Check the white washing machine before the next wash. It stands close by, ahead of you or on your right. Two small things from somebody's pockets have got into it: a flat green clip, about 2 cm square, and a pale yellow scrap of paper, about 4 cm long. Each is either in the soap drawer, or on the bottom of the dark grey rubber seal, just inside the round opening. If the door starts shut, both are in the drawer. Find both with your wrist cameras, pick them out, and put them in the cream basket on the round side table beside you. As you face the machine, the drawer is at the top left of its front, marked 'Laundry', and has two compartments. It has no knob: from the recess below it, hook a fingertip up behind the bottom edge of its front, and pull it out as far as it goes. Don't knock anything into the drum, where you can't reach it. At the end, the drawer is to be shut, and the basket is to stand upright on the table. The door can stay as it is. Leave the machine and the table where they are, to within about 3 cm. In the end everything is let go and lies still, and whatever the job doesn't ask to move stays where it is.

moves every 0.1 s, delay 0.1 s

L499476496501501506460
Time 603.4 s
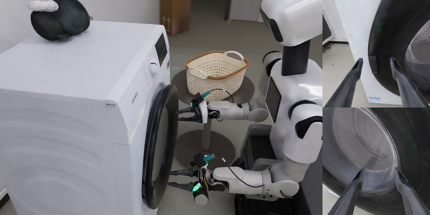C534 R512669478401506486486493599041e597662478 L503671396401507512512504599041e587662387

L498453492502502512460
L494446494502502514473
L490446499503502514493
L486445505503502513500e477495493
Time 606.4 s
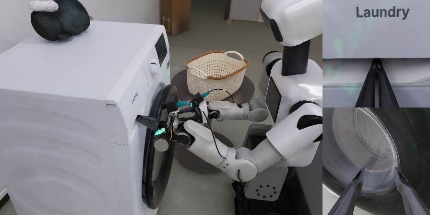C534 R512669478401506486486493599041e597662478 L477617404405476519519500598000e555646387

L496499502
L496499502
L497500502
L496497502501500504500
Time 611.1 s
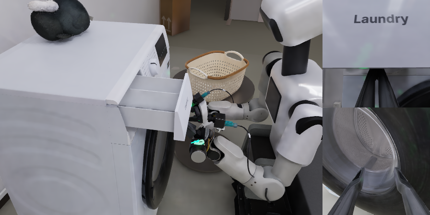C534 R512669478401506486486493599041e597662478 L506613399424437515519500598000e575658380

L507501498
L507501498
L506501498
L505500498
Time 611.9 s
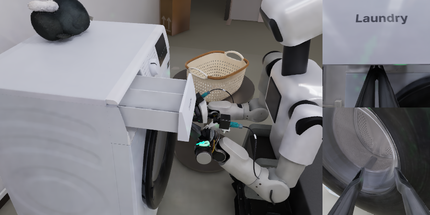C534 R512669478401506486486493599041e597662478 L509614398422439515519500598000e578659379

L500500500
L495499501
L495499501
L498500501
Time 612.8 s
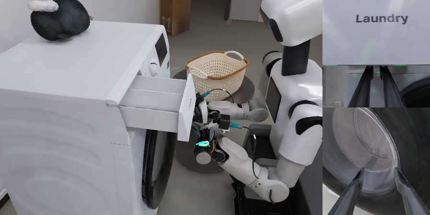C534 R512669478401506486486493599041e597662478 L509614398424437515519500598019e578659380

L507515499500500497507
L506513499
L507510499499500499500
L511507498
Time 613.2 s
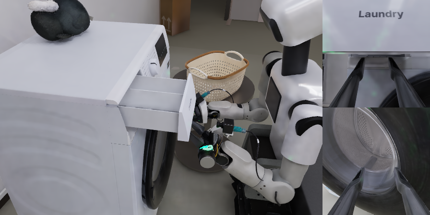C534 R512669478401506486486493599041e597662478 L512617398424437515519500598035e582660379

L512507498499500500500
L512507497500500500500
L510507498500500500500
L515499497500502502500
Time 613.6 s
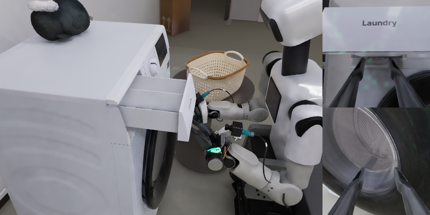C534 R512669478401506486486493599041e597662478 L518617397426434514519500598035e587660378

L521491496500505504500
L513476497500506501500
L503464499499507498500
L497456501498507496500
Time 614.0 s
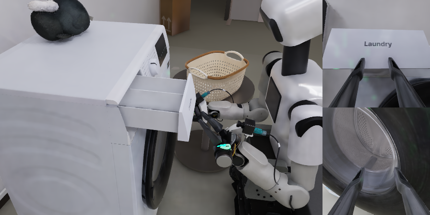C534 R512669478401506486486493599041e597662478 L524609395431430519526500596035e588659375

L493454501497507493500
L486456502496507489500
L480460503494506486500
L478469503493504484500
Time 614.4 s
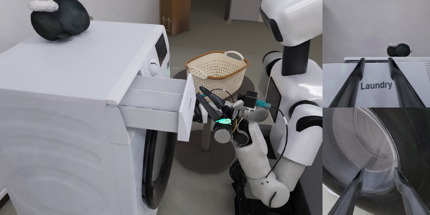C534 R512669478401506486486493599041e597662478 L520590396425441530537500593035e571653371

L477476503493503483500
L476483504493502483500
L476486504492501483500
L480491503493501484500
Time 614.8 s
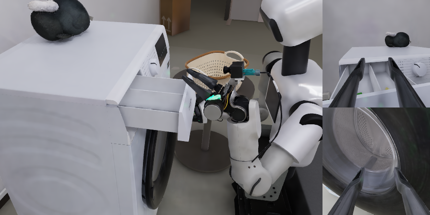C534 R512669478401506486486493599041e597662478 L511580398415463539542501591035e555638368

L484495501495500487500
L485498501495500487500
L491500501497500491500
L490501501496499490500
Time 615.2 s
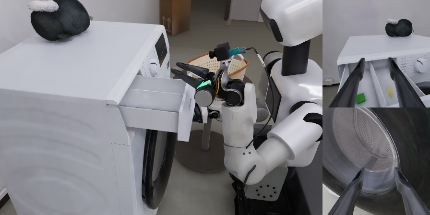C534 R512669478401506486486493599041e597662478 L506576399411481542543500590035e550628368

L485502501494499485500
L488501501495499488500
L488502501494499487500
L485503501493498483500
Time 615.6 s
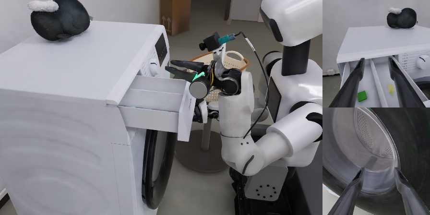C534 R512669478401506486486493599041e597662478 L502576400409498542542500591035e547621368

L490501500495498489500
L491502501495498489500e500479497
L488504502493496483500e501471498
L489503499493494481500
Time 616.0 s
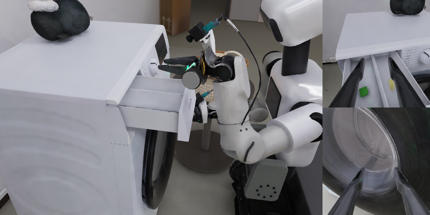C534 R512669478401506486486493599041e597662478 L498576401410518539540500592035e546612369

L491503500494495482500
L492507502494495482500
L493510502494494481500
L496511501494494483500e507473501
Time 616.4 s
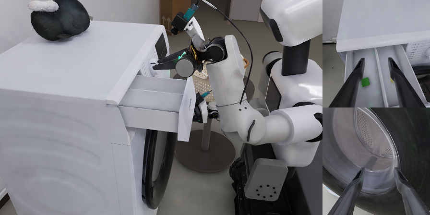C534 R512669478401506486486493599041e597662478 L494577402415543530533500594035e546600373

L498510498495493485500
L498509498497494488500
L499509499498496490500
L499510499498497490500
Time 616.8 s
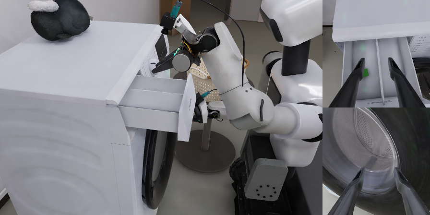C534 R512669478401506486486493599041e597662478 L494580403423559522527500596035e548592374

L499509499498497491500
L500508498498497492500
L500508498498497492500
L500506498499498494500
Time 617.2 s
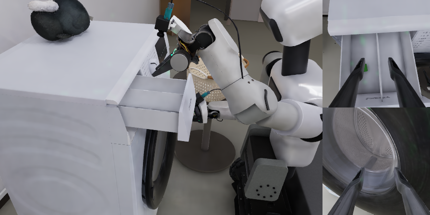C534 R512669478401506486486493599041e597662478 L494582403429568518524500597035e550588376

L500506498499498495500
L500507498499498495500
L500507498500498495500
L500507498500498495500
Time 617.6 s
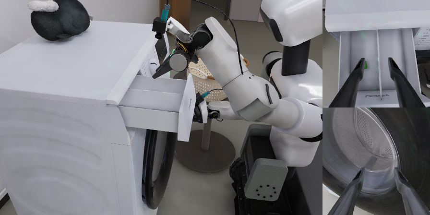C534 R512669478401506486486493599041e597662478 L494584403432571516523500597035e550587377

L501507498499498495500
L501506498499498494500
L500506498500498494500
L500506498499498495500
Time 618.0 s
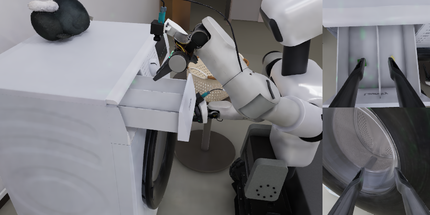C534 R512669478401506486486493599041e597662478 L494585404436575514521500598035e551585378

L501507498499498495500
L501506498499499495500
L500506498500498496500
L500504498500498497500
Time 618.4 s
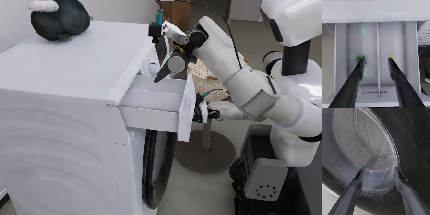C534 R512669478401506486486493599041e597662478 L494587404439578513520500598035e551584379

L500504498e503496500
L500503497e503496499
L500501496
L500502497
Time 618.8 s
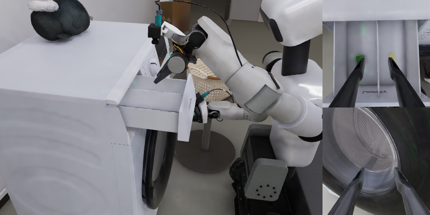C534 R512669478401506486486493599041e597662478 L494587404440579512520500598035e552583379

L499502497
L499502498
L500502500
hold
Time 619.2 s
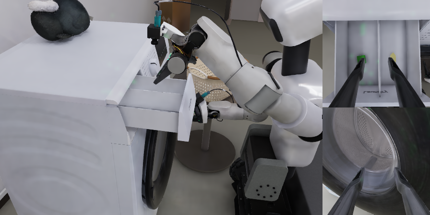C534 R512669478401506486486493599041e597662478 L494587403440579512519500598035e552583379

hold
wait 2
L500501499e500500499
L500503499499500499500e501498500
L499505498498500498500e502496500
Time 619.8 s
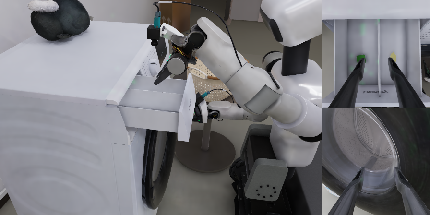C534 R512669478401506486486493599041e597662478 L494588403441580512519499598035e552583379

L499506496497500498500e504495500
L499508494497499498500e505494499
L499508491498497498500e506493499
L499507487499495498500e506493499
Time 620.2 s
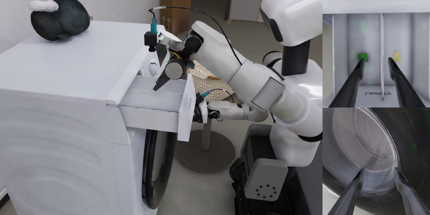C534 R512669478401506486486493599041e597662478 L494592401445583509518501598035e553581379

L498506484500494498500e506494499
L498505484500494498500e505494499
L499503485501494499500e505495499
L499501487501495500500e505496498
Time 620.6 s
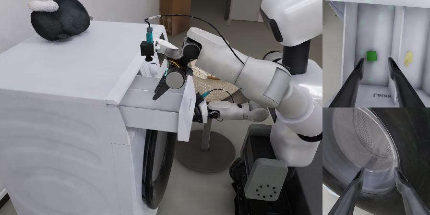C534 R512669478401506486486493599041e597662478 L493595395447585505509500600035e555579379

L500500491e503497498
L500499497e502499499
hold
hold
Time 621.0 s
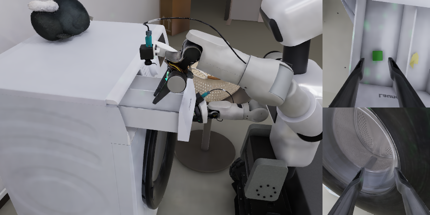C534 R512669478401506486486493599041e597662478 L493595393447585503505500600035e556578378

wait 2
L500501500
L500502500500500499500
L500503500
L500504500500500498500
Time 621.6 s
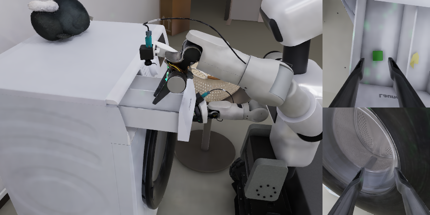C534 R512669478401506486486493599041e597662478 L493595392447585503506500600035e556578378

L500505500
L500505501500500497500
L500504500
L500504500e497505497
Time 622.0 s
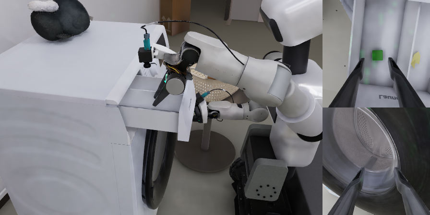C534 R512669478401506486486493599041e597662478 L493597393450586503506499600035e556579378

L500505500500500498500
L501505501501500497500
L501504500
L500505501500501498500
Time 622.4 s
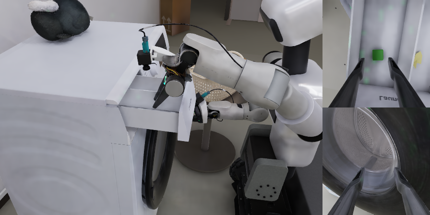C534 R512669478401506486486493599041e597662478 L493598392452588503506500600035e555580378

L500504500
L500504501500500498500
L500504500
L500505500500500498500
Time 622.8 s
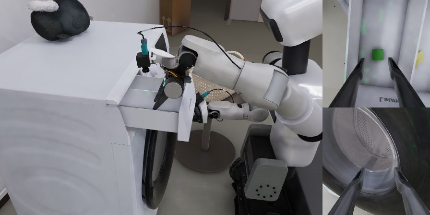C534 R512669478401506486486493599041e597662478 L493600393454588503506499600035e554580378

L500505500500500497500
L501504500
L501504500499500498500
L500504500500500498500
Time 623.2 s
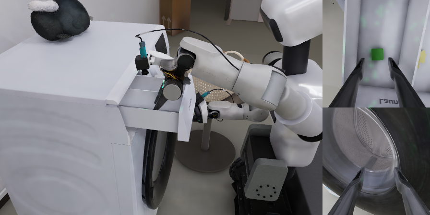C534 R512669478401506486486493599041e597662478 L493601393456590503506499600035e554581378

L500504500
L500505500500500498500
L500505500
L500505501500500497500
